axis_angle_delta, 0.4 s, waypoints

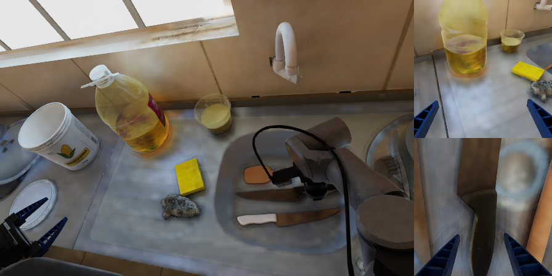R 472 -227 21, 0 1 -100, 97 26 0, 53. L 245 406 306, 89 -39 -25, -40 -92 1, 101. Camera 155 -212 829, 48 36 -80, 19 -93 -30

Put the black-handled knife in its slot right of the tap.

right position: 0.0 0.0 -1.0; rotation: -0.78 0.09 0.62 0.4; gripper: 0.0
